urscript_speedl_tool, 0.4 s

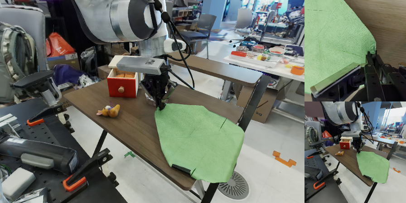R 35 310 472, 15 99 -8, -82 17 54, 9. Camera 377, 1 54 84, 100 -3 0

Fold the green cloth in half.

speedl(in_tool([0.000, 0.002, 0.004, 0.00, -0.01, 0.01]), a=5)
rq_move(255)
